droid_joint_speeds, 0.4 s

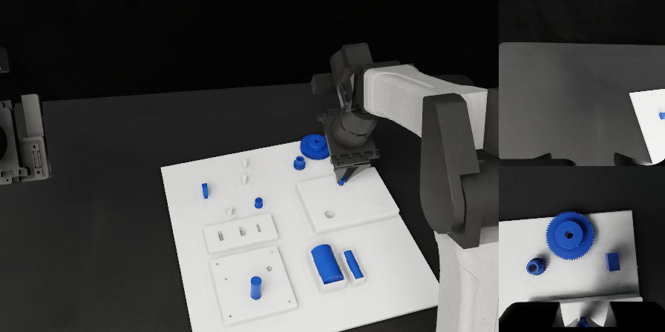R joints 3 117 89 -41 0 0, 428 -228 38, 36 2 -93, 5 -100 -1, 9. L joints 1 73 72 -40 1 -1, 342 251 218, 74 -1 -67, 1 -100 2, 74. Camera -126 4 706, 67 -8 -74, -13 -99 0

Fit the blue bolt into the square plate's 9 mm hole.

[0.00, -0.02, 0.15, -0.17, 0.00, 0.00, 1.00, 0.00, 0.00, 0.00, 0.00, 0.00, 0.00, 0.00]
